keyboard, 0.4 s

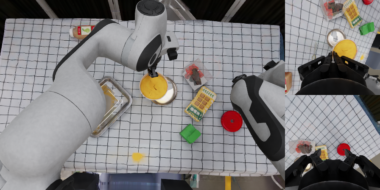R 397 758 132, 0 100 0, 69 0 -72, 85. L 35 756 226, 4 98 -21, 22 -21 -95, 5. Camera 911, 0 99 17, 100 0 0

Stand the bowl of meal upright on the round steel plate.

L> d16 f45 w6 q2 x4
